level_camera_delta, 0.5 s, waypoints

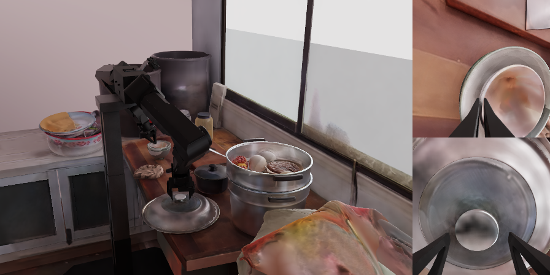R -112 838 1525, -2 97 25, 99 -1 10, 72. L -313 833 2198, 45 89 1, 58 -29 -76, 5. Camera 923, 0 34 94, 100 0 0

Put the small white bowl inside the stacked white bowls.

R498509508502499500501 L506509503500500499495
